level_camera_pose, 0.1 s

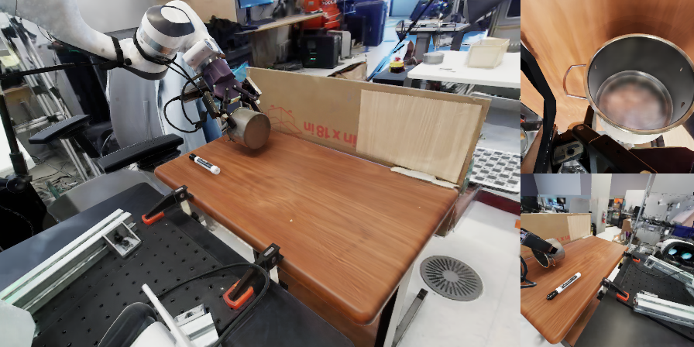R -62 270 672, 48 73 -50, 74 -2 68, 84. Camera 356, -6 54 84, 99 11 0
R485568418548573450574498568084

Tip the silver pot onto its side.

R485568418548571448574500568045
